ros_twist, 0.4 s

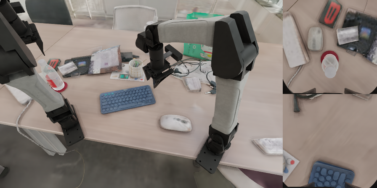R 238 -23 85, 17 -15 -98, -76 -65 -3, 59. L 177 465 225, 26 23 -94, 67 -74 0, 55. Camera -218 -49 542, 63 10 -77, 16 -99 0

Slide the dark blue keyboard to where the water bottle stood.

right_twist: {linear: {x: 0.026, y: 0.120, z: 0.003}, angular: {x: -0.02, y: -0.05, z: 1.48}}
right_gripper: {position: 0.069}
left_twist: {linear: {x: 0.000, y: 0.000, z: 0.000}, angular: {x: 0.00, y: 0.00, z: 0.00}}
left_gripper: {position: 0.055}
